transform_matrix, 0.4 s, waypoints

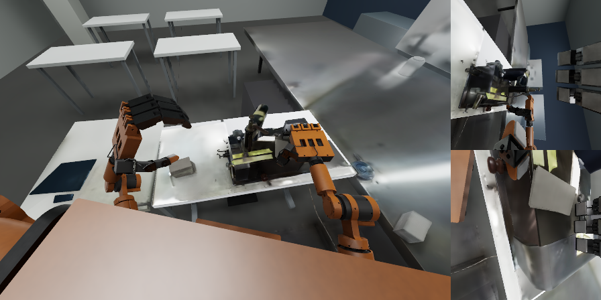R 528 -173 162, -11 7 -99, -72 69 13, 108, tips -130 -32 146, -217 -156 117, -194 -188 114, -167 -214 101. L 364 243 353, 36 -61 -71, 89 0 46, 87, tips -134 49 137, -179 147 125, -154 176 125, -127 200 113. Base. Head 11 51. Camera 84 11 739, 59 13 -80, 19 -98 -2
right matrix: -0.690 -0.716 -0.109 0.528 -0.724 0.687 0.067 -0.173 0.027 0.125 -0.992 0.162; gripper: 0.108; thumb: -0.130 -0.032 0.146; index: -0.217 -0.156 0.117; middle: -0.194 -0.188 0.114; ring: -0.167 -0.214 0.101
left matrix: 0.279 0.889 0.363 0.364 0.796 -0.003 -0.605 0.243 -0.537 0.458 -0.709 0.353; gripper: 0.087; thumb: -0.134 0.049 0.137; index: -0.179 0.147 0.125; middle: -0.154 0.176 0.125; ring: -0.127 0.200 0.113
base: 0.000 0.000 0.000
head: 0.200 0.899

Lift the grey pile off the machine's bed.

right matrix: -0.689 -0.716 -0.115 0.528 -0.724 0.687 0.061 -0.173 0.035 0.125 -0.992 0.158; gripper: 0.091; thumb: -0.129 -0.037 0.144; index: -0.200 -0.145 0.123; middle: -0.175 -0.173 0.119; ring: -0.147 -0.198 0.111
left matrix: 0.275 0.889 0.366 0.364 0.805 -0.005 -0.593 0.243 -0.526 0.458 -0.717 0.353; gripper: 0.086; index: -0.178 0.147 0.126; middle: -0.153 0.175 0.125; ring: -0.127 0.201 0.113
base: 0.000 0.000 0.001
head: 0.198 0.896
